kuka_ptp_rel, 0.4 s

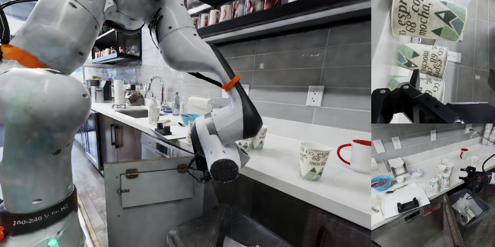R joints 23 29 -41 -140 129 85 -78, 598 26 100, 76 65 0, -14 16 98, 88. Camera 4 -441 297, 63 75 -21, 77 -64 3

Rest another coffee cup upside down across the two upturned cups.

PTP_REL {A1 -4.30, A2 0.81, A3 0.27, A4 4.57, A5 -4.55, A6 0.45, A7 26.82}
